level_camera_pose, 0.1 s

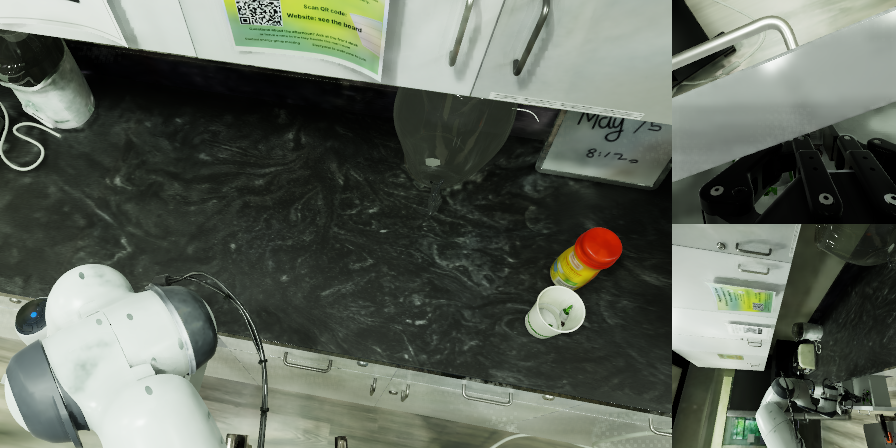R -511 1182 200, -3 99 -11, -85 4 53, 19. Camera 1026, 1 90 44, 100 -1 0
R372795300497599489415504553019

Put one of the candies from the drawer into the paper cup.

R373791300498599488415504553000
